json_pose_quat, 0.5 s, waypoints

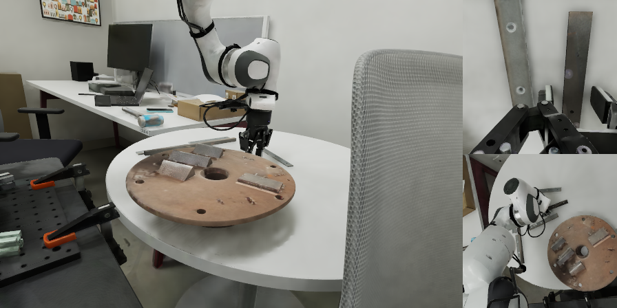R 667 64 15, -1 0 -100, 99 15 -1, 41. Camera 150 -499 298, 57 75 -34, 81 -58 9
{"arm": {"position": [0.667, 0.064, 0.015], "rotation": [0.003, -0.652, -0.758, 0.003], "gripper": 0.041}}

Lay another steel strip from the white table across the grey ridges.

{"arm": {"position": [0.669, 0.066, 0.013], "rotation": [0.003, -0.654, -0.757, 0.000], "gripper": 0.001}}
